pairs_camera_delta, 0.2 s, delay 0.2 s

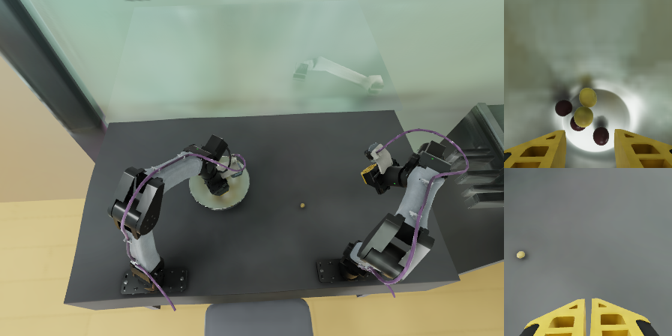R 354 17 911, -47 -6 88, 73 -59 35, 0. L -112 65 1059, 21 40 89, 49 75 -45, 28. Camera 986, 0 -51 -86

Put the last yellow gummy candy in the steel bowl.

R: rotation rx=-0.1 ry=+0.0 rz=+0.0 | L: position x=+82 y=-32 z=-83 rotation rx=+0.3 ry=+3.3 rz=+5.0 grip=+7
